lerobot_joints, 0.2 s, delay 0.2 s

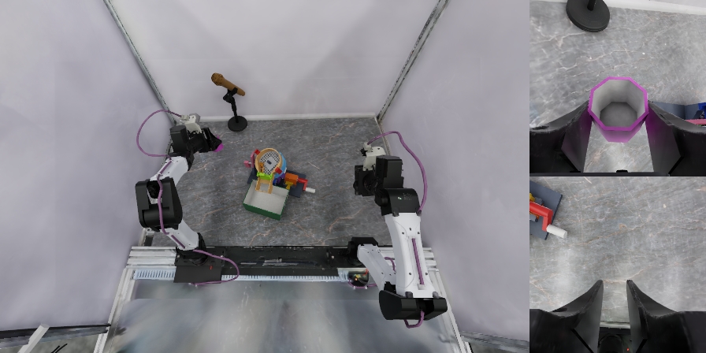R joints 0 46 59 -57 -3 -3, 213 -296 238, 71 5 -70, 8 -100 1, 27. L joints 7 94 60 7 29 -10, 466 271 177, 83 -39 -40, -24 -90 37, 52. Camera -173 0 971, 50 5 -87, 1 -100 -5
{"right_j1.pos": -0.2, "right_j2.pos": 46.1, "right_j3.pos": 58.7, "right_j4.pos": -57.2, "right_j5.pos": -2.6, "right_j6.pos": -3.0, "right_grip.pos": 32, "left_j1.pos": 7.1, "left_j2.pos": 94.4, "left_j3.pos": 60.4, "left_j4.pos": 7.2, "left_j5.pos": 29.3, "left_j6.pos": -9.9, "left_grip.pos": 62}

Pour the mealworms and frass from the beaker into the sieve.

{"right_j1.pos": -0.2, "right_j2.pos": 46.1, "right_j3.pos": 58.7, "right_j4.pos": -57.2, "right_j5.pos": -2.6, "right_j6.pos": -3.0, "right_grip.pos": 32, "left_j1.pos": 12.7, "left_j2.pos": 101.4, "left_j3.pos": 57.5, "left_j4.pos": 26.3, "left_j5.pos": 33.1, "left_j6.pos": -2.0, "left_grip.pos": 14}
